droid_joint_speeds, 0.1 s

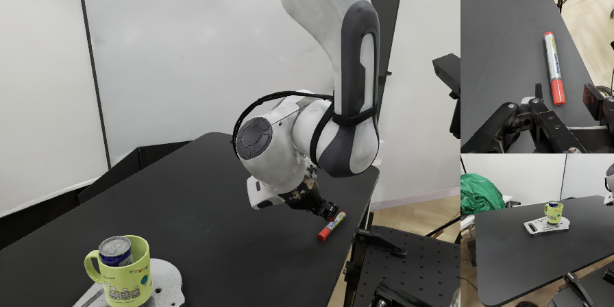R joints -8 26 -26 -146 -90 150 -14, 271 -324 85, -23 -66 -72, -94 33 0, 47. Camera 155 371 540, 40 -82 -42, -90 -44 0

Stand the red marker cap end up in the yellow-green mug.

[-0.04, 0.11, 0.02, 0.06, -0.05, 0.02, 0.09, 0.47]
